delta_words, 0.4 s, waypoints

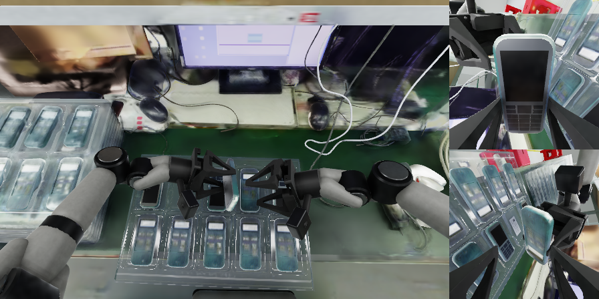R 64 536 188, -89 45 2, -41 -83 38, 66. L 0 553 226, 94 34 -4, -34 87 -35, 53. Camera 700, -1 88 48, 100 1 0

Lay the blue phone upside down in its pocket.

R right 4 down 17 away 14 tipaway 4 ccw 7 tipright 26 open 1 L left 55 down 11 away 19 tipaway 7 cw 7 tipleft 26 close 10
